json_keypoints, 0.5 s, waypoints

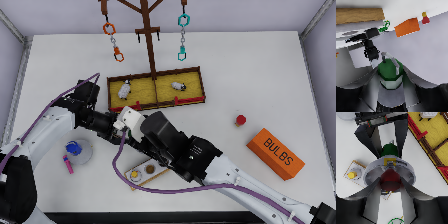R 271 36 184, 43 60 -68, 87 -49 11, 32. L 300 77 125, -10 -76 -64, 90 -33 26, 36. Camera 68 -35 899, 37 2 -93, 0 -100 -2
{"right": {"points": [219.7, -35.5, 265.1, 248.3, 49.1, 180.8, 293.2, 23.7, 186.6]}, "left": {"points": [311.9, 168.9, 201.7, 325.6, 67.9, 132.6, 274.9, 86.6, 117.8]}}

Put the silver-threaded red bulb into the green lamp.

{"right": {"points": [222.0, -36.1, 262.3, 270.9, 42.6, 185.4, 274.6, 26.7, 174.0]}, "left": {"points": [311.5, 168.7, 202.1, 308.0, 73.5, 128.5, 289.8, 80.2, 123.3]}}
